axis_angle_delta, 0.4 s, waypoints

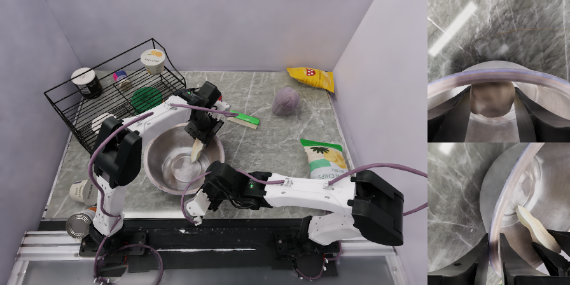R 169 12 101, 24 61 -76, 59 53 61, 15. L 345 29 91, 21 -22 -95, -66 -75 3, 52. Camera -123 8 861, 51 -2 -86, -1 -100 2

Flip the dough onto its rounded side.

right position: 0.0 0.0 0.0; rotation: 0.51 0.54 0.67 0.1; gripper: 0.7
left position: -0.6 0.4 -0.1; rotation: 0.31 0.95 0.00 1.6; gripper: 4.4
